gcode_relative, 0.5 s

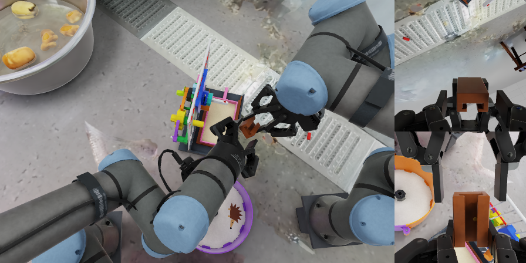R 256 -92 414, -7 65 -75, 77 52 38, 37. L 227 -67 436, 65 -55 -53, 76 53 38, 58. Camera 43 84 973, 34 -6 -94, -8 -100 3

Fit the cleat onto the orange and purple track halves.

T1 G91 G1 X0.0 Y0.0 Z0.0 A0.0 B0.0 C0.0 S0.0
T2 G91 G1 X3.5 Y-2.7 Z-2.6 A0.0 B0.0 C0.0 S57.6
